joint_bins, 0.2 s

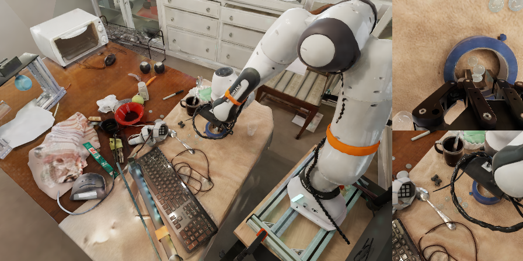R joints 5 19 -2 -142 -1 161 90, 473 34 26, -1 0 -100, 100 9 -1, 25. Camera 37 560 888, 45 -40 -80, -66 -75 0

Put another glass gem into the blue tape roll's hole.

128 128 128 128 128 128 128 92
